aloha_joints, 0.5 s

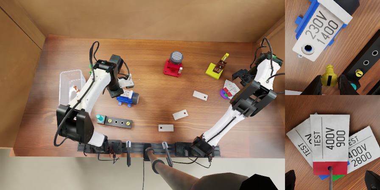R joints -36 136 122 -77 0 20, 367 -521 90, -1 2 -100, -85 -53 0, 79. L joints -15 91 75 -75 1 48, 264 179 157, -3 -2 -100, -89 -46 3, 19. Camera -37 23 930, 36 2 -93, 4 -100 -1
[-0.264, 1.595, 1.306, -1.304, 0.011, 0.839, 0.20, -0.629, 2.368, 2.131, -1.344, -0.006, 0.351, 0.84]

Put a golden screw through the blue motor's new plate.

[-0.247, 1.685, 1.394, -1.271, -0.011, 0.561, 0.15, -0.629, 2.368, 2.131, -1.344, -0.006, 0.351, 0.84]
